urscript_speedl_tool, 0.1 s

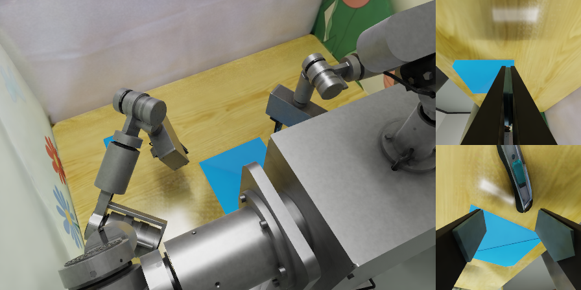R 198 908 605, -5 100 -2, 80 3 -61, 61. L -97 863 527, 31 94 15, -43 0 91, 0. Camera 992, 0 84 54, 100 0 0

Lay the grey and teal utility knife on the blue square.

speedl(in_tool([0.159, 0.035, 0.022, -0.11, 0.06, -0.85]), a=5) # right
rq_move(68) # right
speedl(in_tool([0.000, 0.000, 0.000, 0.00, 0.00, 0.00]), a=5) # left
rq_move(255) # left
